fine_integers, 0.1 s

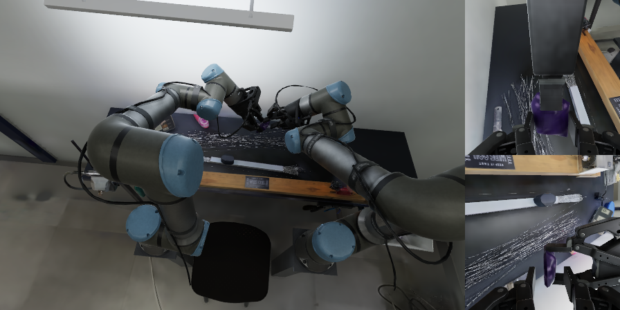R 440 -93 209, 11 63 -77, 14 76 64, 39. L 444 -63 183, -12 -66 -74, -98 18 0, 46. Camera -176 13 1028, 48 3 -87, 9 -100 2
44027,-9254,20915,2641,28889,10457,3932,44422,-6253,18268,16074,-19226,6237,4589

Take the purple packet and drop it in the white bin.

44018,-9237,20915,2646,28894,10452,3896,44323,-7173,19340,16053,-19234,6253,515
